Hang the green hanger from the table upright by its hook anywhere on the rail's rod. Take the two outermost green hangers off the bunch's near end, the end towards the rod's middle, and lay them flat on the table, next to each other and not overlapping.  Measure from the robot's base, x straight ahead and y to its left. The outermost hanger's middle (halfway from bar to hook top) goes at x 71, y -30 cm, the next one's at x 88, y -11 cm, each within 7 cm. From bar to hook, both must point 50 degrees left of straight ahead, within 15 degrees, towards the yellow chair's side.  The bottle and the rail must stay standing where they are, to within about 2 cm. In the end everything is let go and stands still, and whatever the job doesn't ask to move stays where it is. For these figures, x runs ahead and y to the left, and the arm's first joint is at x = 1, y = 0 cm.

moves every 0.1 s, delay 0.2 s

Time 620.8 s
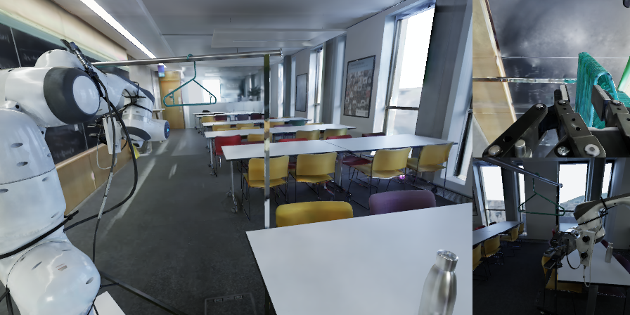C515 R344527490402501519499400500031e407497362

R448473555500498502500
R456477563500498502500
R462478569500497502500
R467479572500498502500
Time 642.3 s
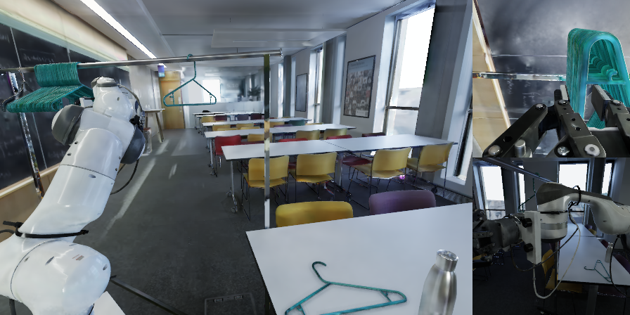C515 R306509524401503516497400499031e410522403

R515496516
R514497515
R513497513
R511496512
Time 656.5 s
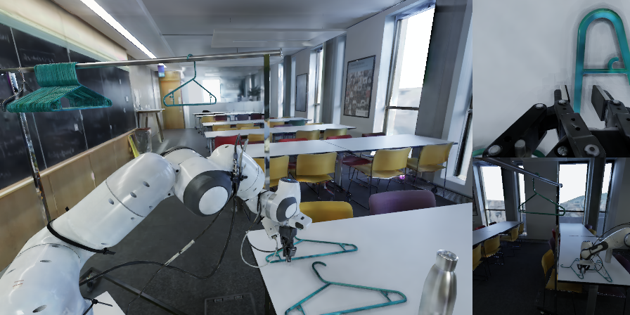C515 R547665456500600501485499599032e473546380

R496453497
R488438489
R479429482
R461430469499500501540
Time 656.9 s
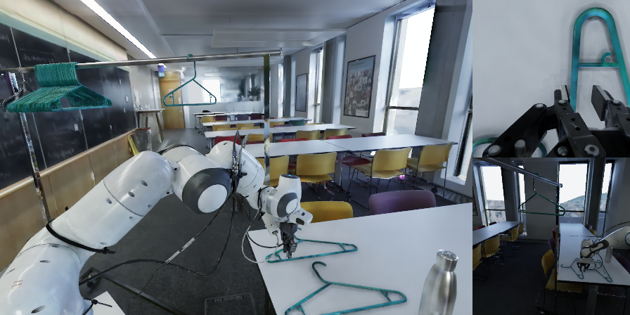C515 R548659457500600501484499599031e472542378

R447434458499500501540
R439441452499500501540
R437447449499500501540
R442456452499501501535
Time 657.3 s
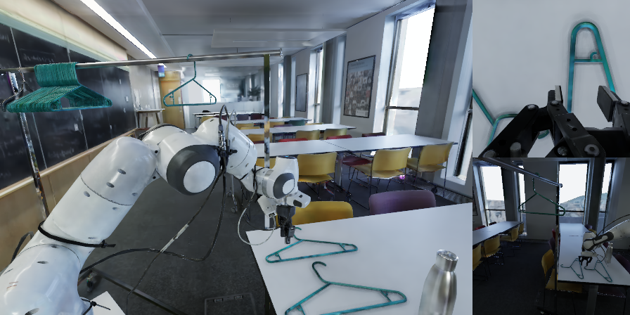C515 R545642454501600502484499599044e468530374

R449464457500501500526
R460474466500501500517
R469482473501501500508
R478490482
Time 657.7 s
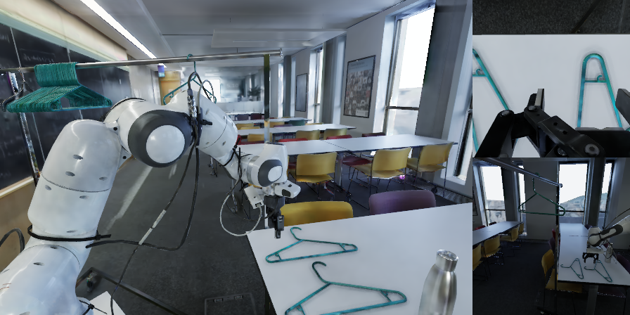C515 R531626443500600500483500599083e454513365

R485496487
R490499492
R492500494503502500500
R493500496503502499500
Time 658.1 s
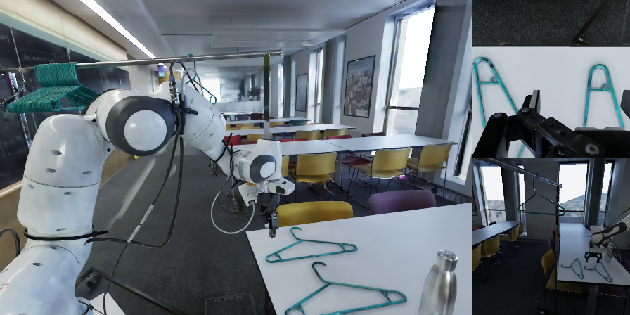C515 R526623438500600498483502599087e448508363

R494499496503502499500
R495498496
R496498496
R498498497
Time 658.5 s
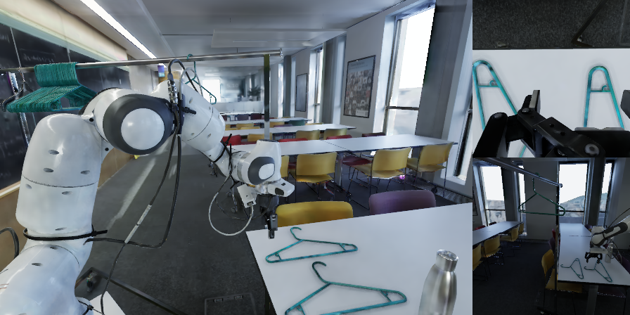C515 R525623438500600500484500599087e447508362

hold
hold
R502501501
R502502502
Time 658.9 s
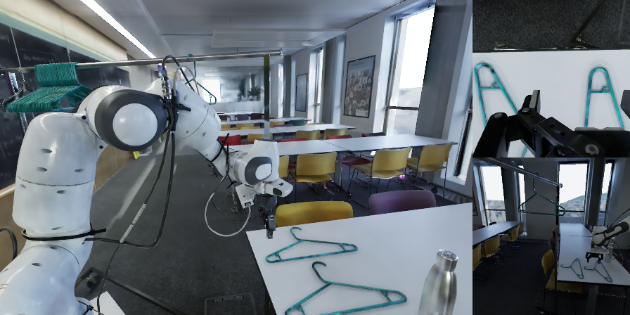C515 R524622437500600501485499599087e445506361

R502501502
R501501503
R501501503
R501501503
R501501503
R501501503
R501501503
R502501502
R502501502
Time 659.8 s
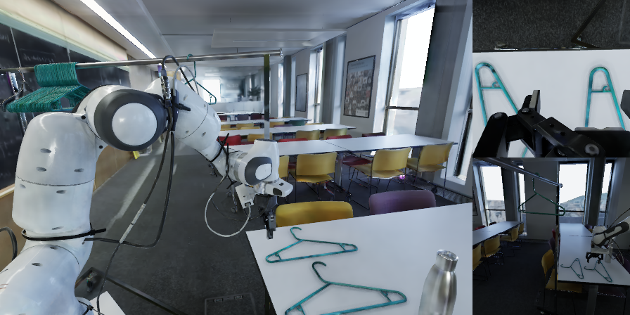C515 R524622436500600501485499599087e445506361

R502501501
R502501501
hold
hold
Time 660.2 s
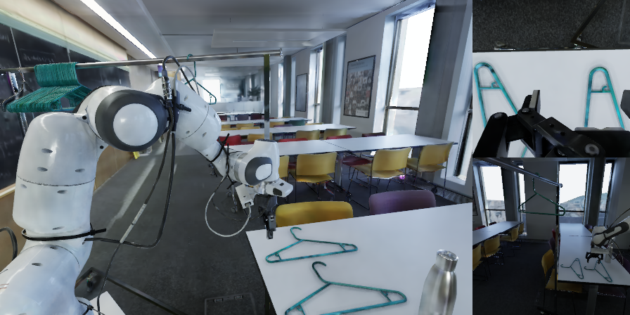C515 R524623437500600501485499599087e445506361

hold
hold
hold
hold
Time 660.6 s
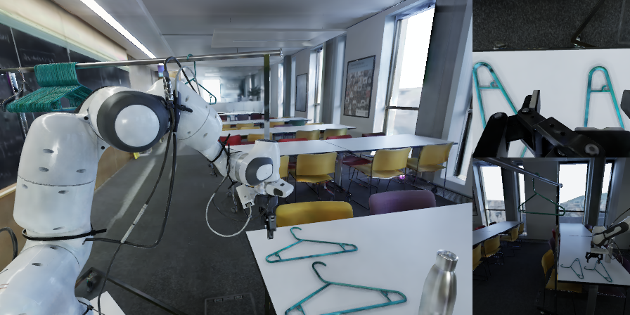C515 R524623437500600501485499599087e446507362

hold
hold
hold
hold
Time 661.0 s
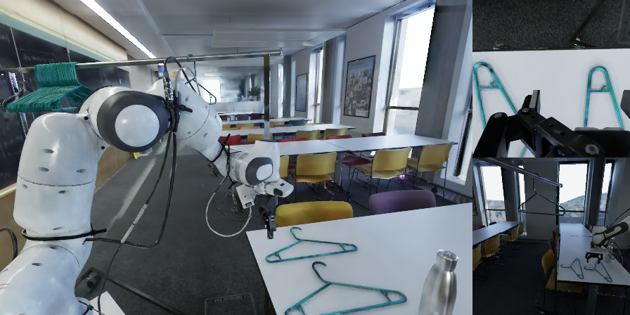C515 R524623437500600501485499599087e446507362

hold
hold
hold
hold
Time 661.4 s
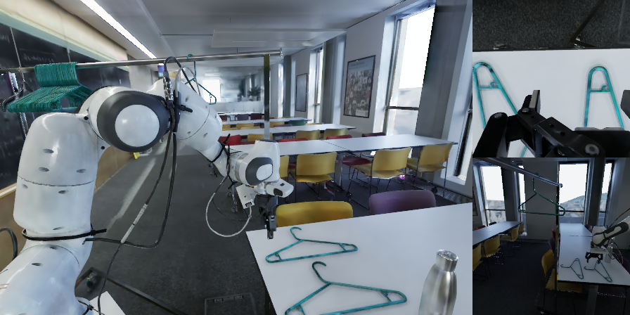C515 R524623437500600501485499599087e446507362

hold
hold
hold
hold
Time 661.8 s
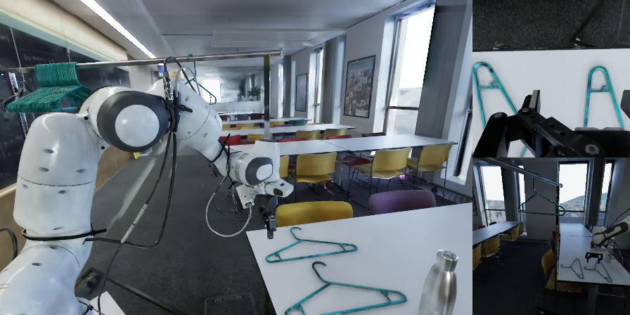C515 R524623437500600501485499599087e446507362

done
